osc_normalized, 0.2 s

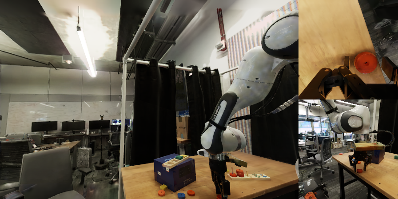R 386 -31 13, -1 0 -100, -87 50 1, 53. Camera -57 508 389, 90 -40 15, -40 -92 -5

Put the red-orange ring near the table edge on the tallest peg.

[0.001, 0.000, 0.007, -0.010, -0.010, 0.001, 0.67]
